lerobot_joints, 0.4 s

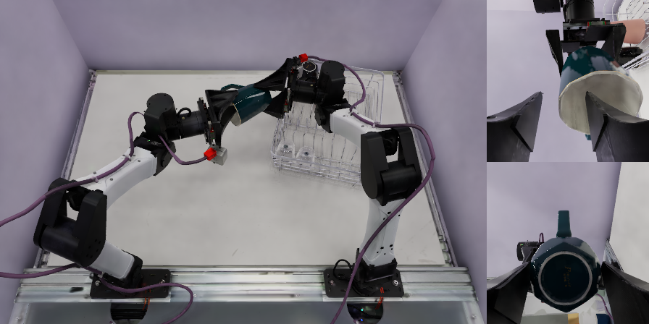R joints 13 116 79 34 -64 89, 434 -32 260, 23 97 -3, -4 -2 -100, 78. L joints -22 87 53 31 52 91, 375 34 299, 28 -96 -3, -4 2 -100, 50. Camera -165 16 968, 49 -1 -87, 0 -100 1
{"right_j1.pos": 12.8, "right_j2.pos": 116.1, "right_j3.pos": 78.9, "right_j4.pos": 33.7, "right_j5.pos": -63.9, "right_j6.pos": 88.5, "right_grip.pos": 89, "left_j1.pos": -21.8, "left_j2.pos": 86.7, "left_j3.pos": 52.6, "left_j4.pos": 31.5, "left_j5.pos": 51.5, "left_j6.pos": 90.7, "left_grip.pos": 56}

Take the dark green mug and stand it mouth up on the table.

{"right_j1.pos": 12.8, "right_j2.pos": 116.2, "right_j3.pos": 78.9, "right_j4.pos": 33.7, "right_j5.pos": -63.9, "right_j6.pos": 88.5, "right_grip.pos": 42, "left_j1.pos": -23.3, "left_j2.pos": 88.7, "left_j3.pos": 53.7, "left_j4.pos": 33.8, "left_j5.pos": 48.9, "left_j6.pos": 90.3, "left_grip.pos": 56}
